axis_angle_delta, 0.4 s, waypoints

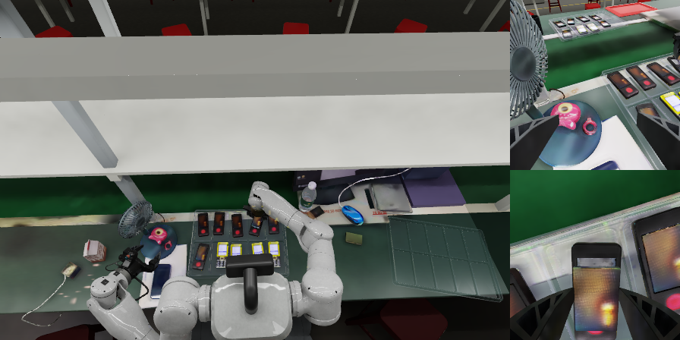R 455 -53 47, 0 -1 -100, -32 -95 0, 43. L 261 415 216, 76 -31 -57, -39 -92 -1, 90. Camera -135 3 1391, 55 -4 -83, -6 -100 1

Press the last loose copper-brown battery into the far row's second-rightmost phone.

right position: 0.0 -0.1 -0.8; rotation: 0.42 0.76 0.50 0.2; gripper: 3.2
